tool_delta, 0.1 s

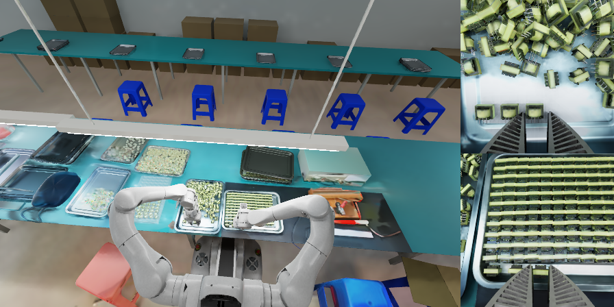R 98 1199 505, 2 95 32, 100 0 -7, 22. L -193 1242 519, 1 100 0, 100 -1 -7, 32. Camera 1260, 2 74 68, 100 -3 0

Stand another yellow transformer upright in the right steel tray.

R493500516500500500494 L501500502500500500499
